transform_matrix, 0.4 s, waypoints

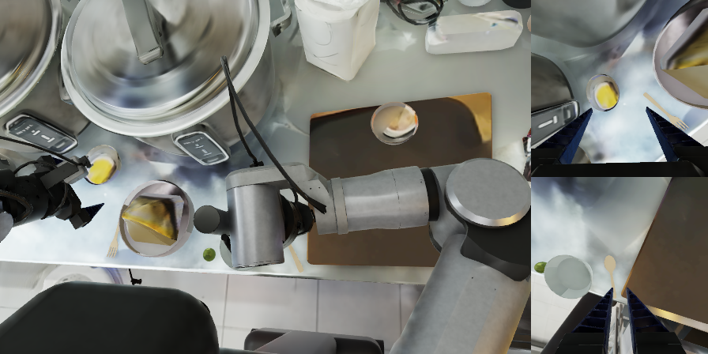R 266 -55 87, 14 6 -99, 39 -92 0, 26. L 350 411 97, 42 -8 -90, -78 -55 -31, 102. Camera 158 -197 851, 26 24 -93, 6 -97 -23
right matrix: 0.911 0.387 0.144 0.266 0.383 -0.922 0.058 -0.055 0.155 0.002 -0.988 0.087; gripper: 0.026
left matrix: 0.470 -0.777 0.419 0.350 -0.832 -0.548 -0.085 0.411 0.296 -0.309 -0.904 0.097; gripper: 0.102

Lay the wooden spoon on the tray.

right matrix: 0.893 0.427 0.144 0.255 0.422 -0.904 0.064 -0.045 0.158 0.003 -0.987 0.080; gripper: 0.025
left matrix: 0.471 -0.777 0.418 0.349 -0.831 -0.549 -0.085 0.411 0.296 -0.307 -0.905 0.097; gripper: 0.103
